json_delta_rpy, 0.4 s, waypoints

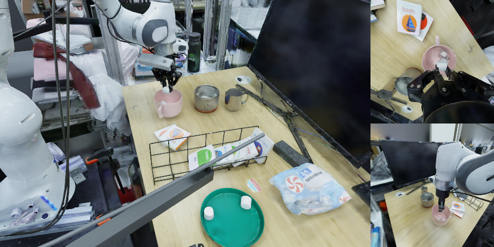R 499 268 125, 0 0 -100, -59 81 0, 25. Camera 202 -527 667, 33 68 -66, 90 -43 0

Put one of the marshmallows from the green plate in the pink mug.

{"arm": {"position": {"x": -1.9, "y": -5.8, "z": -32.3}, "rotation": {"roll": 0.1, "pitch": 0.0, "yaw": 0.1}}}
